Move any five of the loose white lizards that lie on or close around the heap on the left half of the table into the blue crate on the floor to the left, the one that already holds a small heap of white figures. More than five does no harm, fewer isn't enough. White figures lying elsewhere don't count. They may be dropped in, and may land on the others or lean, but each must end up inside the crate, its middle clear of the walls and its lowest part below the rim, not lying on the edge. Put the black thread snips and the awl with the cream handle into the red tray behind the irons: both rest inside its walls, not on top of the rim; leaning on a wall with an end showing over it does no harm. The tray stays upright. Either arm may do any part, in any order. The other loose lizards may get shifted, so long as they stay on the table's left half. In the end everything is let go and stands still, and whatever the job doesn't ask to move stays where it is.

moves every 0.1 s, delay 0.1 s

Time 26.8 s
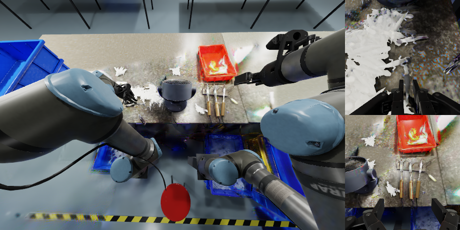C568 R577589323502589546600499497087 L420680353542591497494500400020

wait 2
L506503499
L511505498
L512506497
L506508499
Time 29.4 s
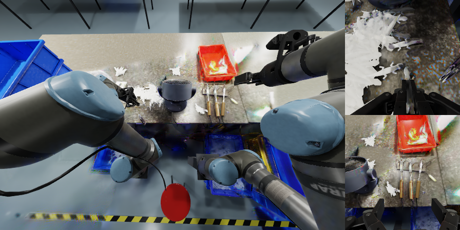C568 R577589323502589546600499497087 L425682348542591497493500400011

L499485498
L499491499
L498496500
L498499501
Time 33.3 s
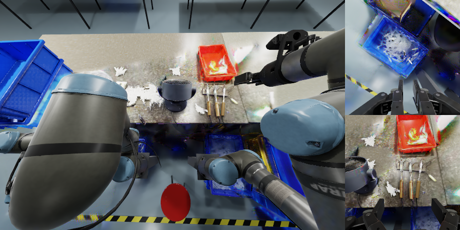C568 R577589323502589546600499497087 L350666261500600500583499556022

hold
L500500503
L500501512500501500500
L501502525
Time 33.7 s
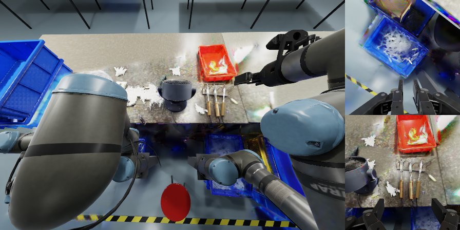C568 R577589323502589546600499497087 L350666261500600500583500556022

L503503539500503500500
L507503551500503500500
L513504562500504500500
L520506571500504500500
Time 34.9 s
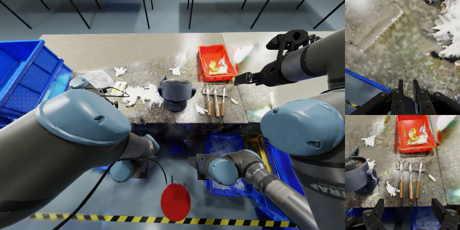C568 R577589323502589546600499497087 L389674332500600500591500542022

L585513546500505500500
L581513536500504500500
L573511526500504500500
L562510519
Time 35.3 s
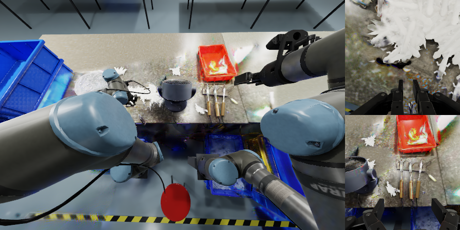C568 R577589323502589546600499497087 L419678347500600500593500537022

L547507512500502500500
L529505507
L513502502
L503501501
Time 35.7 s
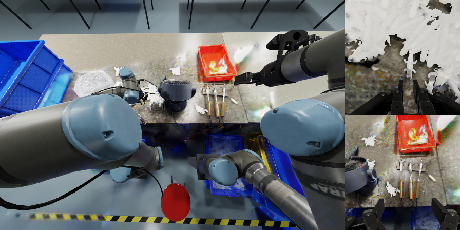C568 R577589323502589546600499497087 L435680351500600500594500535022

hold
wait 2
L501507500
L501513500
L501516500
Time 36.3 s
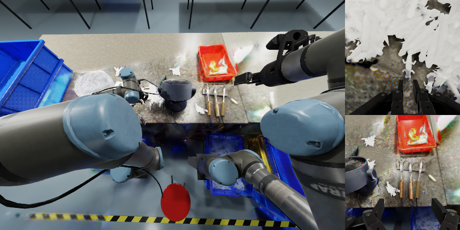C568 R577589323502589546600499497087 L435682352500600500594500535022

L501514499
L501514499
L501512498
L501510499
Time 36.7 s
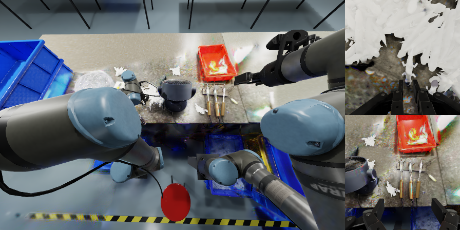C568 R577589323502589546600499497087 L435687352500600500594500535022

L501506499
L501504499
L500502499500501500478
L500501499500501500478
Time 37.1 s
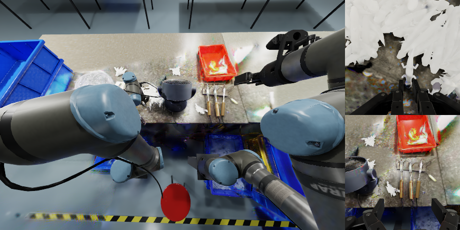C568 R577589323502589546600499497087 L435688352500600500594500535021

L500501499500500500479
L500500499499500500488
L502496495500500500488
L503492491500500500488
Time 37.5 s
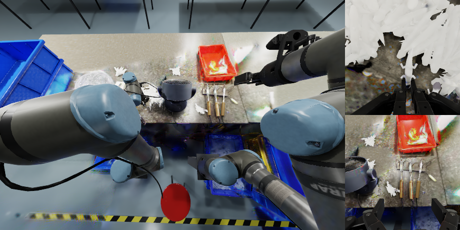C568 R577589323502589546600499497087 L435689352500600500594500535012

L503492493
L502490496
L501487499
L501482499
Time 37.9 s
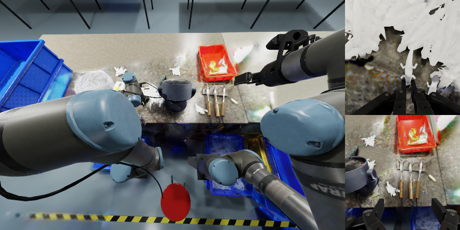C568 R577589323502589546600499497087 L436686349500600500594500535012

L501482500
L501482499
L500485500
L500491500
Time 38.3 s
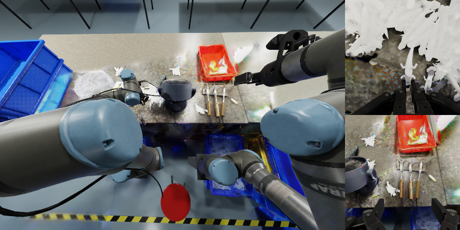C568 R577589323502589546600499497087 L436680348500600500594500535012

L500496501
L500498501
hold
hold
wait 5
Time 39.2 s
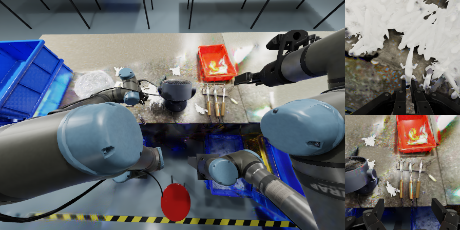C568 R577589323502589546600499497087 L436678349500600500594500535012

L496500501
L483499503500498500490
L464498506500495500490
L442497507499491500490
L424496505499489500490
L407495500500486500490
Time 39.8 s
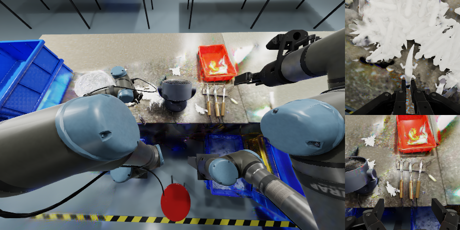C568 R577589323502589546600499497087 L422677351500600500591500542012

L393495491500484500490
L381494480500482500490
L373494466500481500490
L368493451500481500490
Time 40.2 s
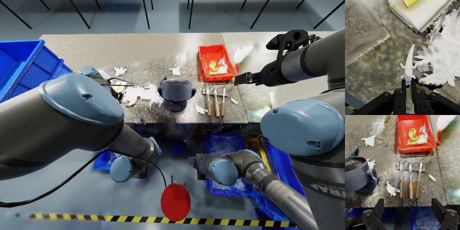C568 R577589323502589546600499497087 L383674348500600500581500559012

L368493435500480500490
L372493419499480500490
L381494405499479500490
L392494393500480499490
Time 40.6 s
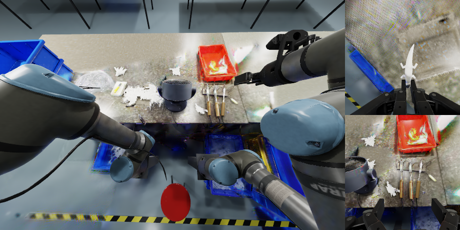C568 R577589323502589546600499497087 L335671324500600500563500578012

L405494385500480499490
L420494382500482499490
L436495384500483500490
L451496390500485500490
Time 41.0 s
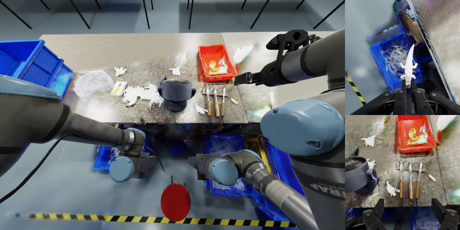C568 R577589323502589546600499497087 L301669284500600500543500591012

L464497401500486500490
L475498417500489500490
L485499437500492500490
L492500461500496499490
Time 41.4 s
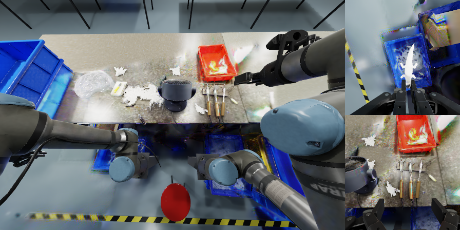C568 R577589323502589546600499497087 L288667250500600500527500596012

L497501483
L499501495
L500502498
L500502499
